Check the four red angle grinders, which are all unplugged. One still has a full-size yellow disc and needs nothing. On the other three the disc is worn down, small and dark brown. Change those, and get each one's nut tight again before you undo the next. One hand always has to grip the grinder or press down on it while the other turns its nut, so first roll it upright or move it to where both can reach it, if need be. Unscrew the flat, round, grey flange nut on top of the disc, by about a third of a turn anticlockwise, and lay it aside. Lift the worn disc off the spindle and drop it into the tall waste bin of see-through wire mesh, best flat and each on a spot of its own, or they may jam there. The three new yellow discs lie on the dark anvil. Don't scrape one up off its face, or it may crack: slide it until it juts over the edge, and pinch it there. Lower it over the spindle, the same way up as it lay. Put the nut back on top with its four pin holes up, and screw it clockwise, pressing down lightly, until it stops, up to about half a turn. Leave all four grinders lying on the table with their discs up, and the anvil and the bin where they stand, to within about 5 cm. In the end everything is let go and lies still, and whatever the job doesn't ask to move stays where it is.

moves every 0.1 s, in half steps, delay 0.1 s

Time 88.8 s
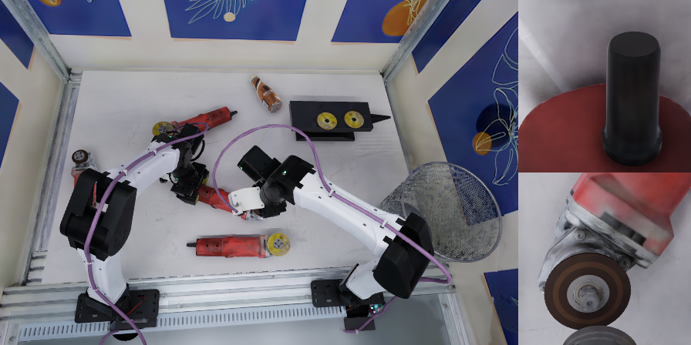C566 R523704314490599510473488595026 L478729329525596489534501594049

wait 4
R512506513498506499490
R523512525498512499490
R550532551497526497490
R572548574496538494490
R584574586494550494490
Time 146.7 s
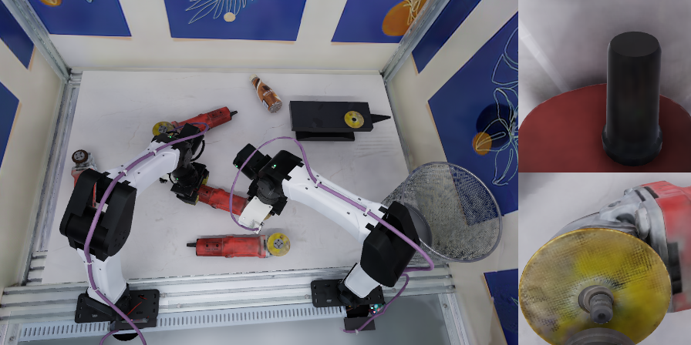C566 R524709315497600504414496550026 L478729329525596490534501594049

R499504502
hold
hold
hold
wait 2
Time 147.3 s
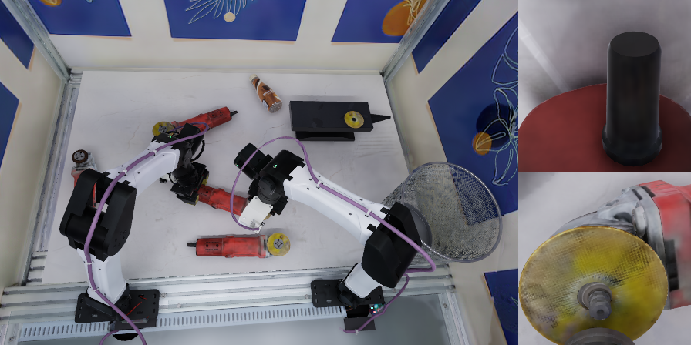C566 R524709315497600504414495551026 L478729329525596490534501594049

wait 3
R498508495499498497490
R495514490497496497490
R495518490496496494490
R496522492494498494490
R496524494494498492490
R496526494494498492490
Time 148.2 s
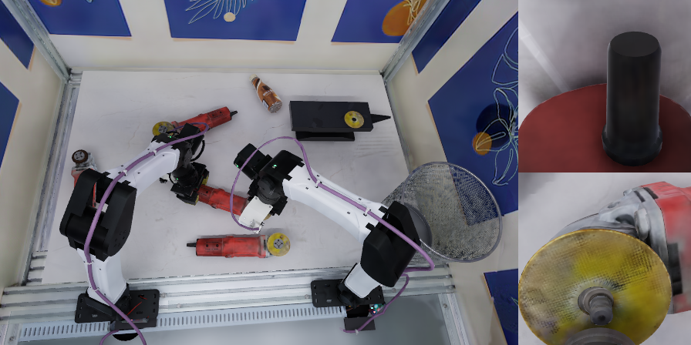C566 R525710315498600502414497551026 L478729329525596490534501594049

R496522494494498494490
R495520496496498494490
R495516496496498494490
R495512496
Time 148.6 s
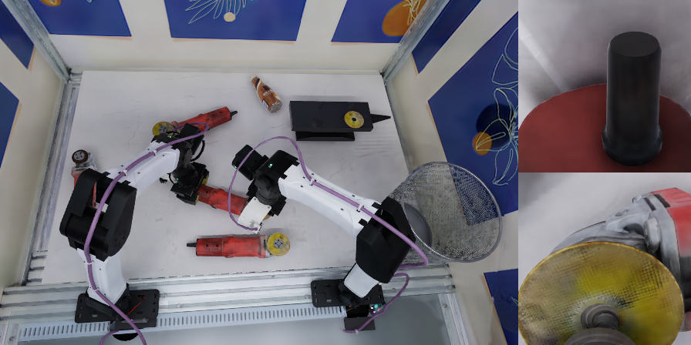C566 R525713314500600500414500551026 L478729329525596490534501594049

R495508496
R495506496
R495506496
R495506496
R495506496
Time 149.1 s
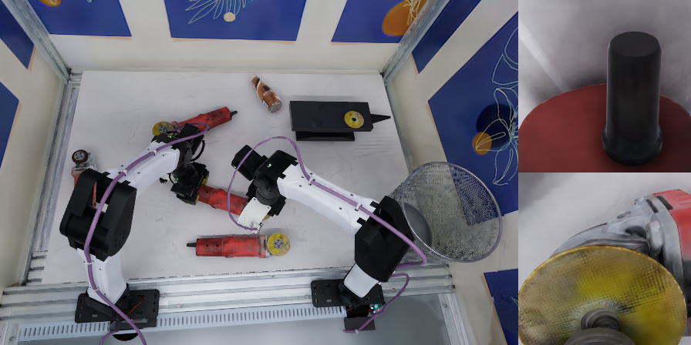C566 R525713314501600500414501551026 L478729329525596490534501594049

R495506496
R495506496
R495506496
R495506496
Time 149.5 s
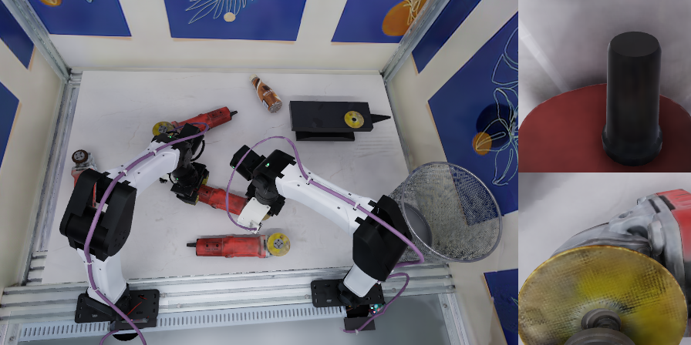C566 R525713314502600500414502550026 L478729329525596490534501594049

R495506496
R495506496
R495502496499500502490
R495500496501500504490
R494492498502500505490
R494484498504500508490
R499476502505502510490
R502470507509504511490
R506466513508506513490
R511462518510508514490
R509464516508508513490
R508464513509506511490
R506468506507504511490
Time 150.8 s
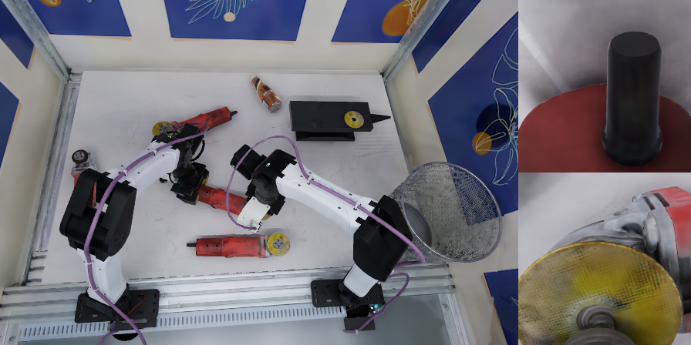C566 R525713315501600500414501551026 L478729329525596490534501594049

R503470503507502509490
R501470503507502509490
R503472503507502509490
R504472506507502509490
R504472506507502509490
R505472504507502509490
R505472504507502509490
R505472504507502509490
R505474504506502506490
R505480504504502506490
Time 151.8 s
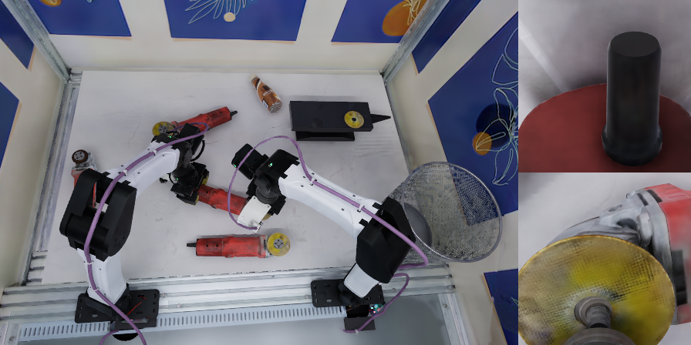C566 R524710315498600503414497551026 L478729329525596490534501594049

R504492501
hold
R504502501
hold
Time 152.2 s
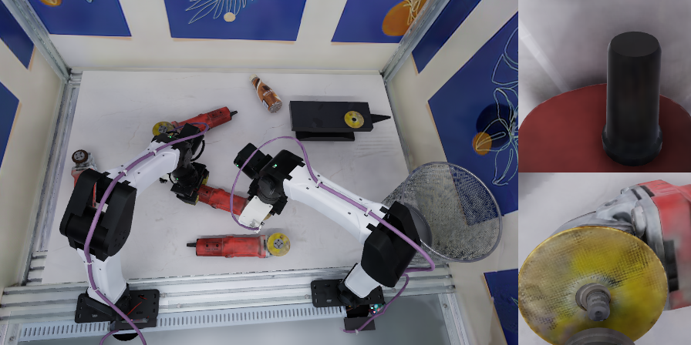C566 R524709315497600503414496551026 L478729329525596490534501594049

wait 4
R496506494499498497490
R489510488497496497490
R491516489498496495490
R493520491496496494490
R494524492494496494490
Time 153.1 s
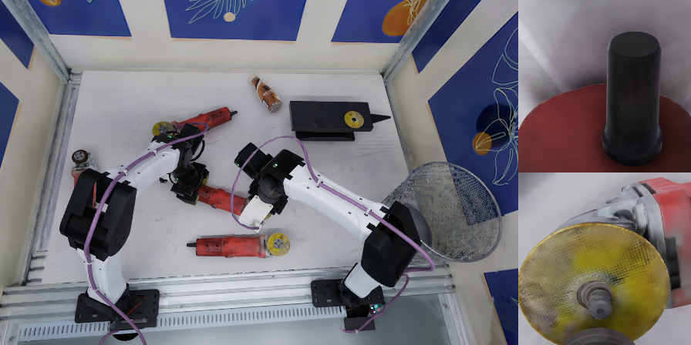C566 R524709315497600503414496551026 L478729329525596490534501594049

R494528492493496491490
R494534492493496491490
R494536492491498489490
R494532494493498491490
R494526494494496492490
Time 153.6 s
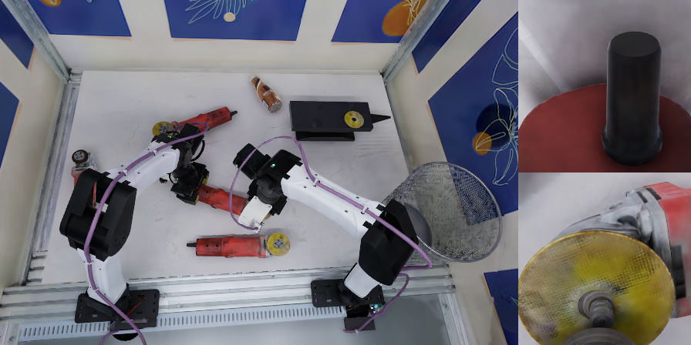C566 R525711315499600501414498551026 L478729329525596490534501594049

R494522494496496494490
R494520494496496494490
R494520494496498494490
R494520494496498494490
R496516494496498494490
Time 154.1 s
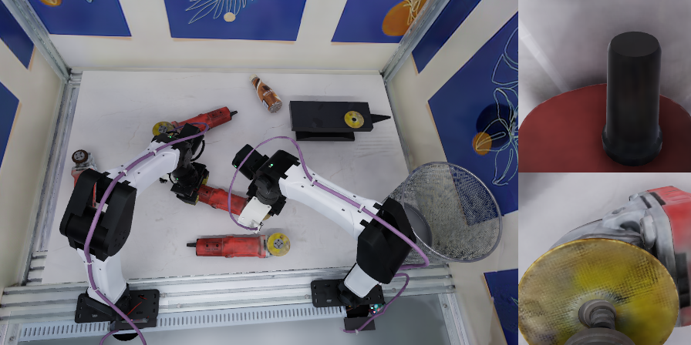C566 R524713314500600500414500550026 L478729329525596490534501594049

R497510497
R498506499
R498506499
R498506499
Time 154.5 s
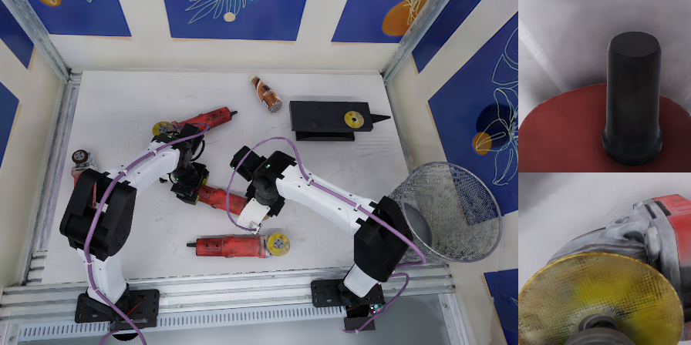C566 R524713314501600500413501550026 L478729329525596490534501594049

R498506499
R498506499
R498506499
R498506499
R498506499
R498506499
R498504499
R498502499
R498498499501500503490
R497490501503500503490
R497482501506500506490
R502474505507502509490
R505468510509504510490
R509464516509506511490
R516462522511508512490
R512462519511508512490
R511464517511506512490
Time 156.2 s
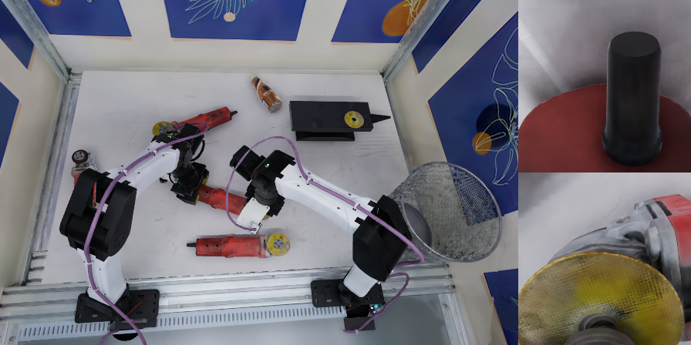C566 R524713314501600500414501550026 L478729329525596490534501594049

R507466509509502510490
R506470502508500507490
R506470502508500507490
R506470502506502506490
R508472503506502506490
R508470503506502506490
R508470503506502506490
R508470503506502506490
R508472503506502506490
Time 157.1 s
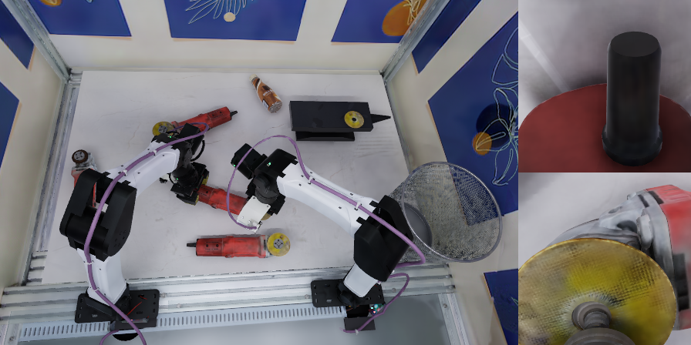C566 R524712315500600501414500551026 L478729329525596490534501594049

R508478503504502506490
R506492500
R507504498
R507508498
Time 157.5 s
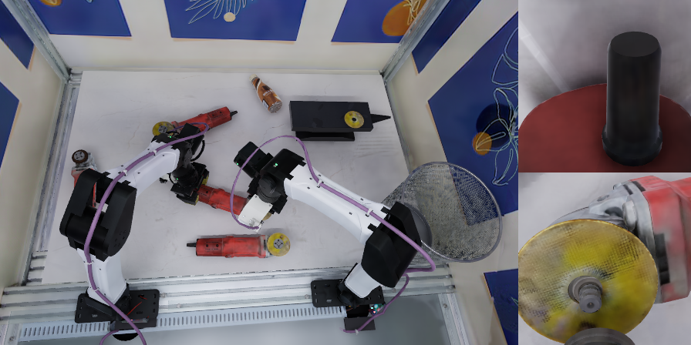C566 R524708315496600504414495551026 L478729329525596490534501594049

R504506499
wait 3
R494508492499496497490
R488512485497494497490
R490518486496494494490
R491522489494494494490
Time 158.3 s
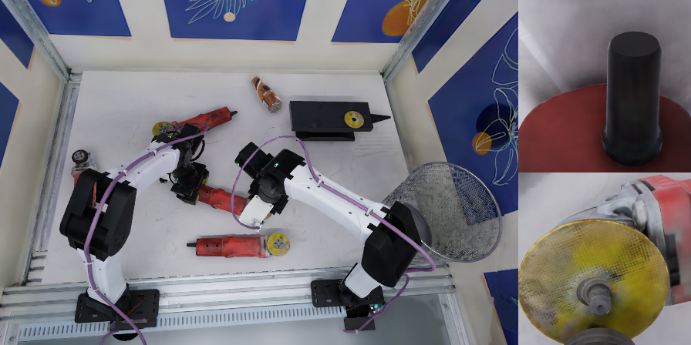C566 R525709315497600504414496551026 L478729329525596490534501594049

R493526491494494492490
R493530491493496491490
R493530491493496491490
R494530494493496491490
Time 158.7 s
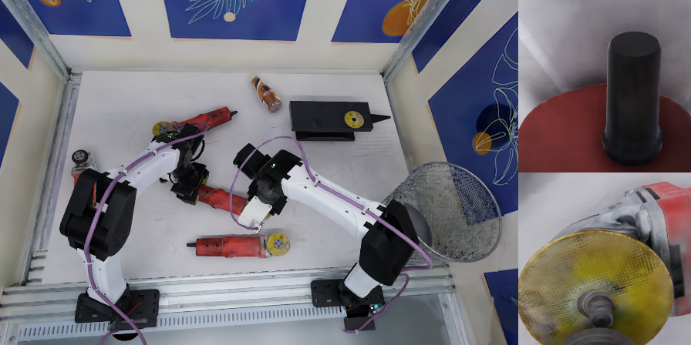C566 R524711315499600502414498551026 L478729329525596490534501594049

R494524494494496494490
R494518494496496494490
R491514495497496497490
R491514495497496497490
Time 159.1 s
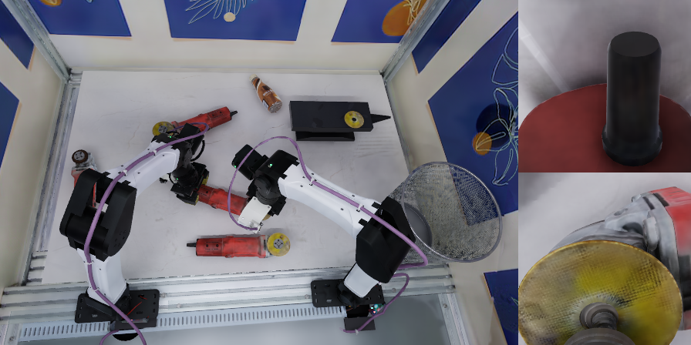C566 R525712314500600500414500551026 L478729329525596490534501594049

R494514494497496497490
R494514494497496497490
R493512495
R494508498
R494506498
R494506498
R494506498
R494506498
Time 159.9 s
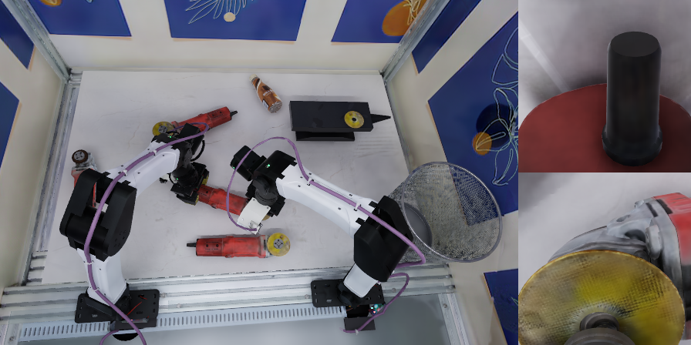C566 R524713314501600500413501550026 L478729329525596490534501594049

R494506498
R496506499
R494506498
R494506498
R494506498
R494506498
R494502498
R494498498501500503490
R496490499502500505490
R496482501504500506490
R499476504506502508490
R503468510507504511490
R508466513509506511490
R512462519511508512490
R513462517509508511490
R510464514509506511490
R507466511509504511490
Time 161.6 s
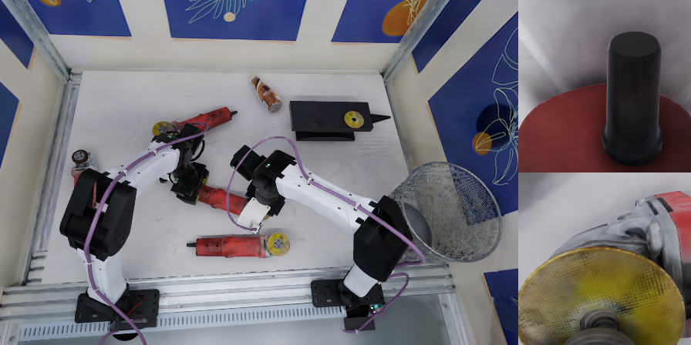C566 R525713314501600500413501550026 L478729329525596490534501594049

R502468507509502510490
R502470507509502510490
R502470507509502510490
R504470508509504510490
R504470508509504510490
R504470508509504510490
R504470508509504510490
R504470508509504510490
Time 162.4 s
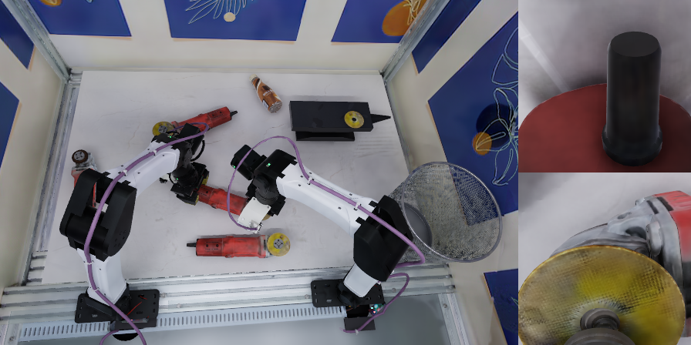C566 R525713314501600500413501550026 L478729329525596490534501594049

R504472508507504509490
R504480508506504506490
R502492505
R502500505
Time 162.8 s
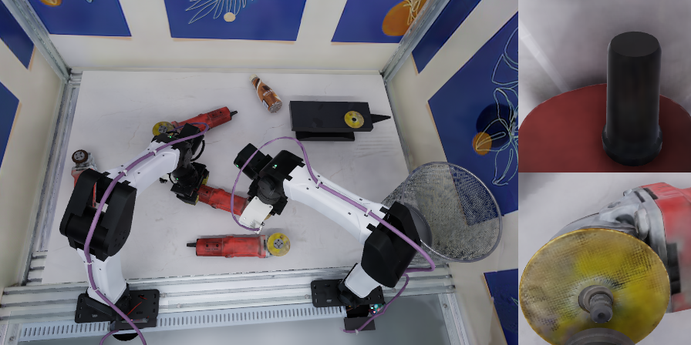C566 R524709315497600503413496550026 L478729329525596490534501594049

R503502503
hold
hold
hold
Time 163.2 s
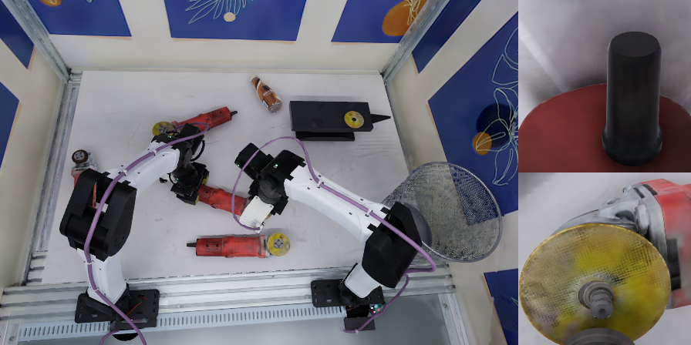C566 R525709315497600504413495550026 L478729329525596490534501594049

hold
R493506495499498497490
R487510489497494497490
R487516489496494494490
R491522490494496494490
R490526492494496492490
R492530493493496491490
R492530493493496491490
R493530495493498491490
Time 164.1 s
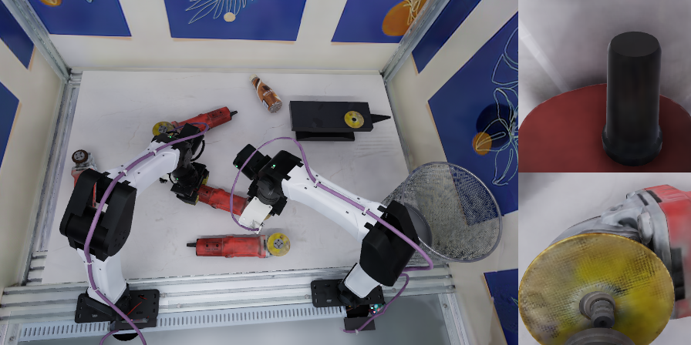C566 R524711314499600502413498550026 L478729329525596490534501594049

R491524495494498494490
R491520495496496494490
R491516495498496495490
R491514495498498495490
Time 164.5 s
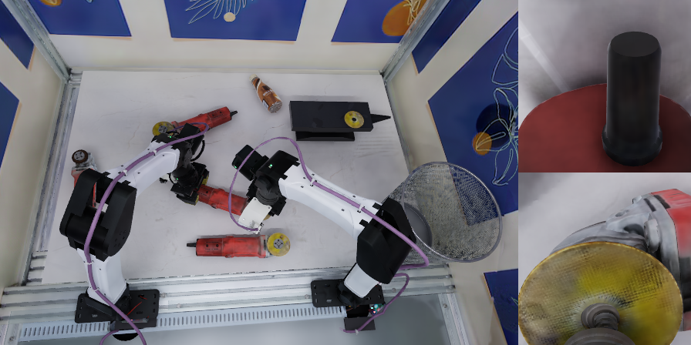C566 R524712314500600501413499549026 L478729329525596490534501594049

R491514495498498495490
R493514495498498495490
R494512498
R496506501
R496504501
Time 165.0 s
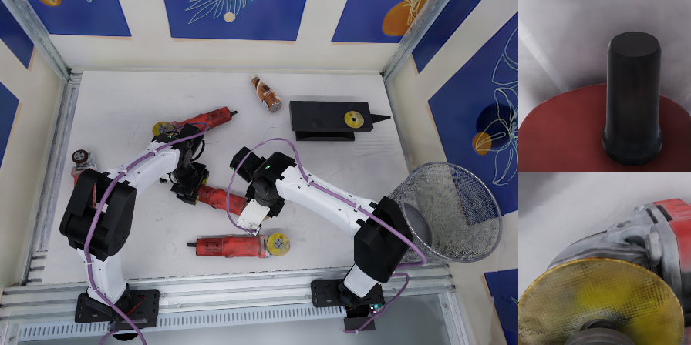C566 R524713314501600500413501549026 L478729329525596490534501594049

R497504501
R497504501
R497504501
R496504501
